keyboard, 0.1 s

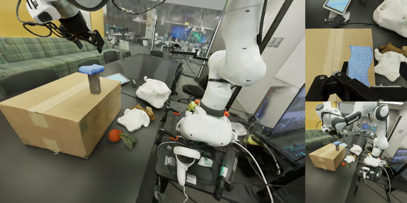R -262 112 550, 6 75 65, 99 3 -13, 88. Camera 614, 8 53 85, 99 -15 0

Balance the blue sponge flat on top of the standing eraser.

-
